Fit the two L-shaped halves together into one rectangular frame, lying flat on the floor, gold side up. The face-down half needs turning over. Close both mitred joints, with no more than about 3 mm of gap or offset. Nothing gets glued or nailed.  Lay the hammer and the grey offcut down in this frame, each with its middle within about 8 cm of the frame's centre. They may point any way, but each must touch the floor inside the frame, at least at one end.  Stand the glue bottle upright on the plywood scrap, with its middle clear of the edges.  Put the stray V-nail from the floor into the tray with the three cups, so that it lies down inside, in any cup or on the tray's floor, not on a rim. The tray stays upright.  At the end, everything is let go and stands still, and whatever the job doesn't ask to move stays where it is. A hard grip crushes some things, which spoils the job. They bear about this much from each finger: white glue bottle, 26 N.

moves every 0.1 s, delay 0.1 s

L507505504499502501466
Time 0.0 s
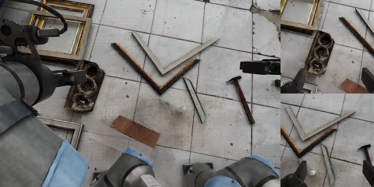C575 R584603298496588546600501507087 L454605288498589545600498507087

L513511507498504501466
L526521515496507502467
L533527519494509502483
L544535525492512504500
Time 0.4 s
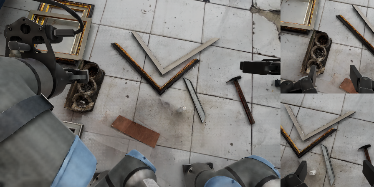C575 R584603298496588546600501507087 L459609291499591543600500502055

L548540527491514504500
L552543529491515504500
L552543529491515504500
L552542529491515504500
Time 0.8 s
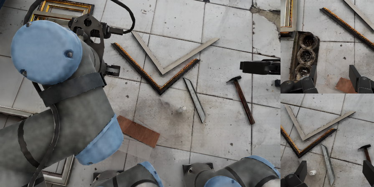C575 R584603298496588546600501507087 L477623301501594533599505484054

L552543529491515505500
L552541530492515504500
L552542530492515505500
L552541530491515504500
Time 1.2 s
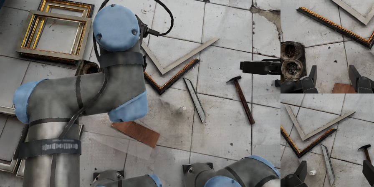C575 R584603298496588546600501507087 L495638311500598522593507465054

L552542530491515505500
L552541530491515504500
L552542530492515505500
L552541530491515504500
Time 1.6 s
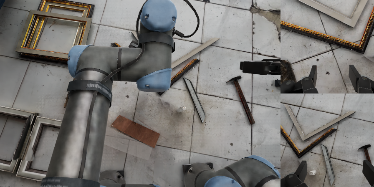C575 R584603298496588546600501507087 L514653321498599511585508448054

L552542529491515505500
L552542530491515504500
L552542529491515505500
L552542529491515504500
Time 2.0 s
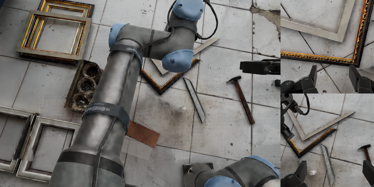C575 R584603298496588546600501507087 L533668332493600501573506432054

L552542529491515505500
L545542526492513504500
L539540522493511504500
L525534513496507502500
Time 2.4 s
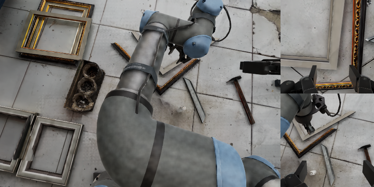C575 R584603298496588546600501507087 L550683341487599492560502420054

L516528508498504501500
L505516503
L502508501
hold
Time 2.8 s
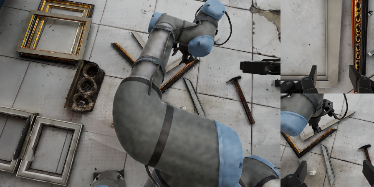C575 R584603298496588546600501507087 L555691344485598490556500417054

hold
L504506501
L507512502
L506523501
L503529501
L500530499
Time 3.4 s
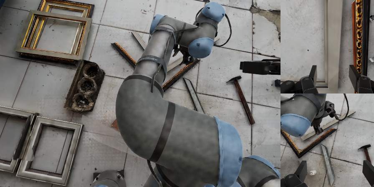C575 R584603298496588546600501507087 L557696345486599491556500417054

L500527499
L500520498
L500516499
L500508499
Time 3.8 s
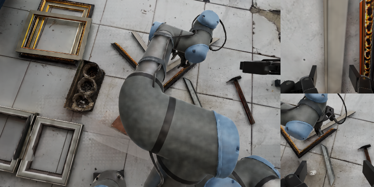C575 R584603298496588546600501507087 L557705345486599491556500417054

L500504499
L500501499
L500501499
L500501499
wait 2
L500501499499501500460
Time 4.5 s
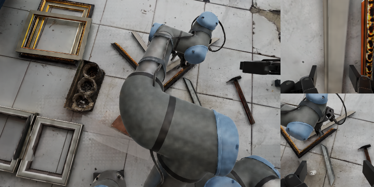C575 R584603298496588546600501507087 L557706345486598491556500417054

L500501499500501500460
L500500500500501500460
L500499501501500500463
L500498500500500500470
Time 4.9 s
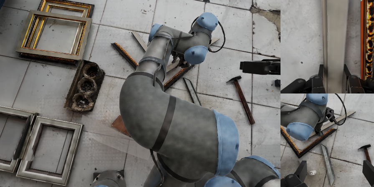C575 R584603298496588546600501507087 L557706344485598490555500417030

L500498500500500500470
L500498500500500500470
hold
hold
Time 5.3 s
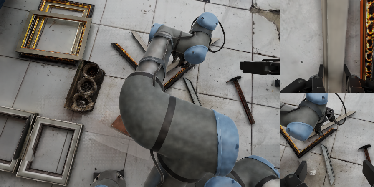C575 R584603298496588546600501507087 L557706344485598490555500417030

hold
R499502504497502502466 L500491501
R498504509495504504466 L500483501
R497507517490508509467 L500469502501501497490
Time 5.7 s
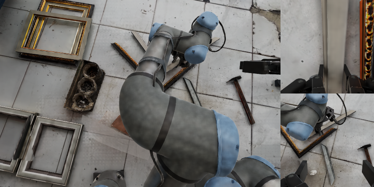C575 R584604299495589545600502506077 L557704345485598490555500417030

R496509522487511511485 L500462502502501495490
R495512529483514515500 L500458506504504488490
R493514531481515515500 L499461509505505484490
R493515533480516517500 L499464513508508476490
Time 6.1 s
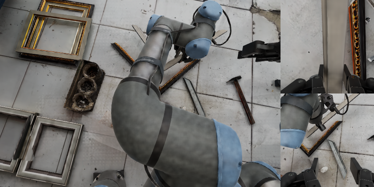C575 R583607307487594531598517490053 L558691346494600494553498415030

R493514533480516517500 L499466515510508473490
R494514534480516517500 L499469515511509470490
R494514534480515517500 L499470516510509471490
R493514534480515516500 L499471516510509471490
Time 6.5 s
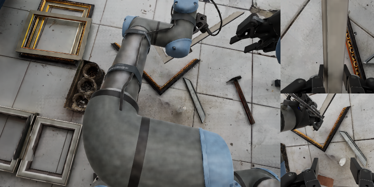C575 R580612319471595511589531466053 L558679351528596504542492409030

R493513534480516517500 L499471516510509471490
R493513534480516516500 L499471516511509470490
R493513534479516517500 L499470516511509470490
R493514534480516517500 L499470516511509470490
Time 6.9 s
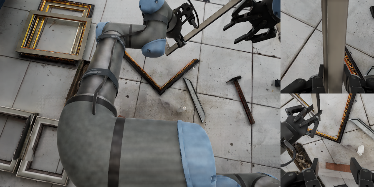C575 R578617331452588495572536441053 L558668357561578511528491404030

R493513535480516517500 L498471515510509471490
R494513535480516516500 L498474514509509472490
R493513535480516516500 L498476513509508474490
R493514534480516517500 L499481511507506480490
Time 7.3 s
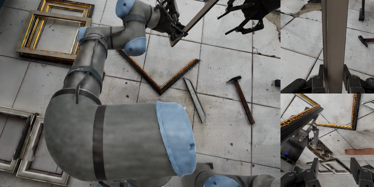C575 R576622343433573487551532420053 L558657362586550510514496401030

R493513534480516517500 L498486508505504485490
R494513535480515517500 L499494504502502493490
R494513536479516517500 L498499502501501497490
R494512533481515515500 L499502501
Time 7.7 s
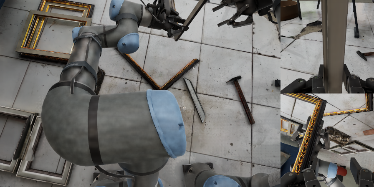C575 R573627355417554486528518406053 L558651365594534508509500400030

R495511530483514514500 L499502501
R496508522488510510500 L500502501
R498507517491507508500 L500503500
R499503509495503504500 L500502500
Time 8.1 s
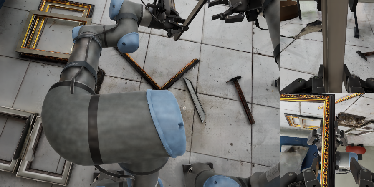C575 R571630365408537491511503401053 L558652365594534508508500400030

R500502504498502502500
hold
hold
R500498501
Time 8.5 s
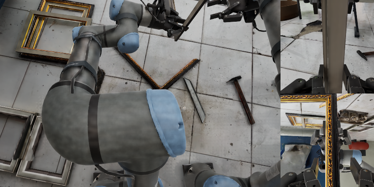C575 R571631367406534492509500400053 L558652365594534508508500400030

R500498500
hold
hold
hold
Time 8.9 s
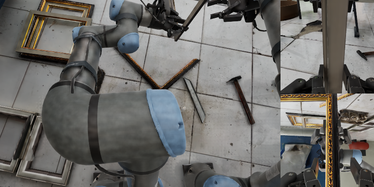C575 R571631367406534492509500400053 L558652365594534508508500400030

hold
R493503499
R485506499
R476509497
R473510497
R473510497
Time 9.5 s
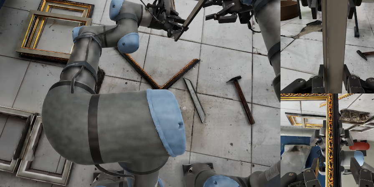C575 R566633366406534492508500400053 L558652365594534508508500400030

R476509498
R485505498
R494502499
hold
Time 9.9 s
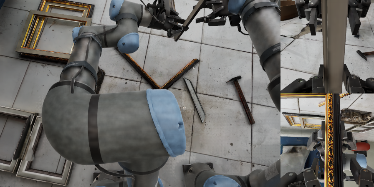C575 R559636365406534492508500400053 L558652365594534508508500400030

hold
hold
R500500500500500500460
R500500500500500500460
R500500500500500500460
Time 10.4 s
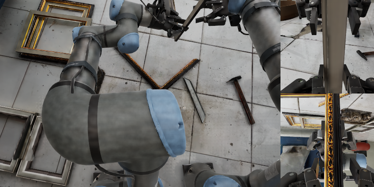C575 R559636365406534492508500400043 L558652365594534508508500400030

R500500500500500500465
R500500500500500500470
R500500500499500500470
R500500500500500500470
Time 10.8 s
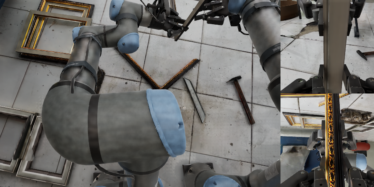C575 R559636365406534492508500400029 L558652365594534508508500400030

hold
hold
hold
hold
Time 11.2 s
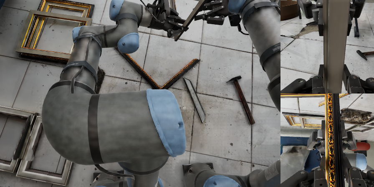C575 R559636366406534492508500400029 L558652365594534508508500400030

L500499500500500500521
L500499500500500500521
L490496499500500500520
L481493499500500500514
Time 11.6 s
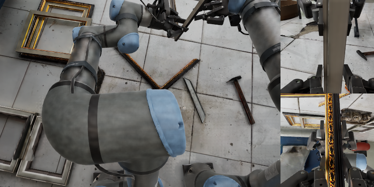C575 R559636366406534492508500400029 L558652365594534508508500400042

L468490497498497501500
L463489496497494502500
R499503502503497499490 L463495492491487504500
R498507505507494497490 L466502491487482505500
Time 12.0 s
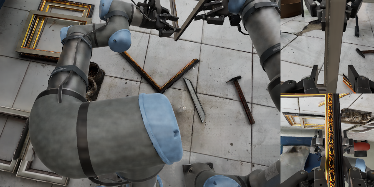C575 R559636366406534492509501400029 L547649364593536511513497401050

R496515510514488494490 L472510489482476506500
R495521512518485492490 L474513489481474507500
R494525515523481491490 L478515488480472508500
R494527516524480490490 L478515489480472508500
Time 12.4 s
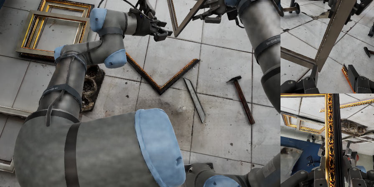C575 R558640369411543486523517404029 L537653360584547528541479412050

R493528518526479490490 L479515488480472508500
R493528518526479490490 L480516488479472508500
R493528518526479490490 L480516487479472508500
R494528518525479490490 L480516487480472508500
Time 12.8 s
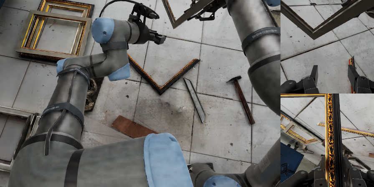C575 R555649375422559481550541423029 L529659356566564540571465439050

R494528518525479490490 L480516487480472508500
R494527518525479490490 L480516487480472509500
R494527518526479489490 L480516487479472508500
R494527518526479489490 L480514487480472508500
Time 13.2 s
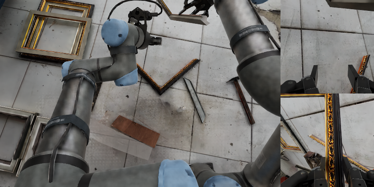C575 R553658381435574483572553455029 L522665351543581540590463478050

R494528518526479490490 L480514487480472508500
R493525518526479490490 L480515487480472508500
R493525518526479490490 L480516487480472508500
R493525518526479490490 L480519487480472508500
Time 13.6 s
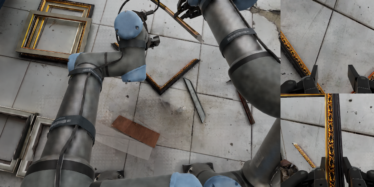C575 R551668388449586494586551493029 L514671346522593530594472520050

R494525519525479490490 L480523486480473508500
R494524519525479490490 L481526487480473508500
R494524519526480489490 L484531489483477507500
R494525518526480490490 L487533491486481506500
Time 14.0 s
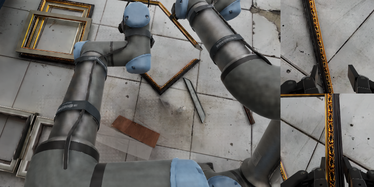C575 R549677395460591511588536530029 L507679342505599510583490555050

R493528518525480490490 L492532494492489503500
R493531518524480490490 L496529497496494502500
R494538514520484492490 L499517500
R496540511516487494490 L499509499
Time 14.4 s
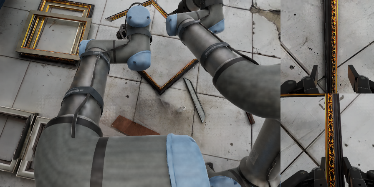C575 R547686401466589530580511559029 L504690340500600500575500567050

R498537506508493496490 L500500500
R499533503504496497490
R500520500
R500511500
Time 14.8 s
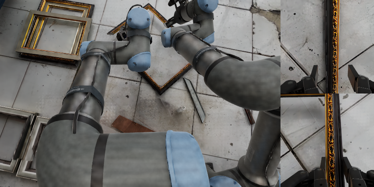C575 R546698403467587537575500567029 L504691340500600500574500567050

R500503500
R500502500
R500502500
R500502500
R500502500
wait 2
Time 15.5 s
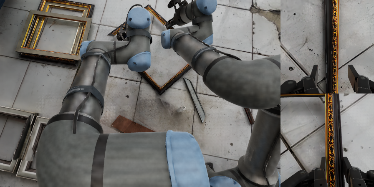C575 R546699403467587537574500567029 L504691340500600500574500567050

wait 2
L500507500
L501514500
L501525500
L501531500
L500531499
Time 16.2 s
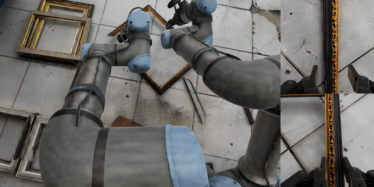C575 R546700403467587537574500567029 L504696340500600500575500567050

L500527499
L500519498
L500515499
L500508499
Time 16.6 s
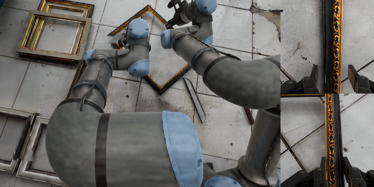C575 R546700403467587537574500567029 L504705340500600500575500567050

L500505499
L500502499
L500502499
hold
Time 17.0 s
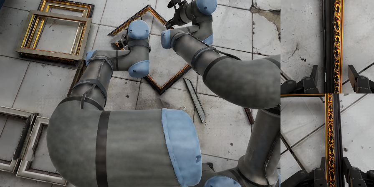C575 R546700403467587537574500567029 L504706340500600500575500567050

L500500499499499499460
L500500500499499499460
L500500500500500499460
L499499502501500500467
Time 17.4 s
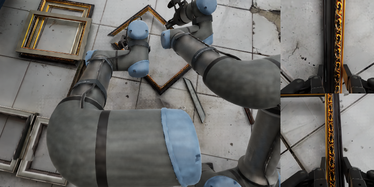C575 R546700403467587537574500567029 L505707340500600499574500567031

L499499500500500500471
L499499500499500500471
L500499500500500500471
hold
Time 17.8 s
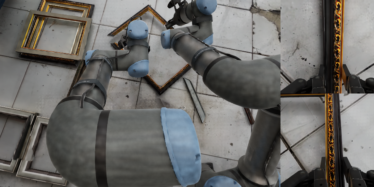C575 R546700403467587537574500567029 L504707340500600499574500567030

hold
L496499504
L491498509
L487499514
